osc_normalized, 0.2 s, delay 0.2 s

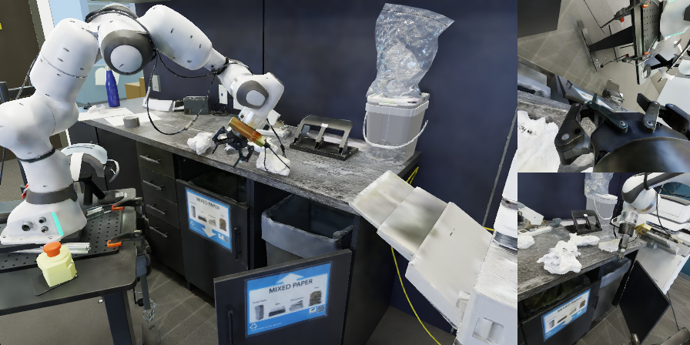R 523 122 51, -52 17 -84, -79 28 55, 88. Camera 315 -1036 493, 26 88 -39, 96 -28 0

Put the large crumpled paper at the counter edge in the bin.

[0.002, 0.177, 0.060, -0.024, 0.030, -0.017, -1.00]
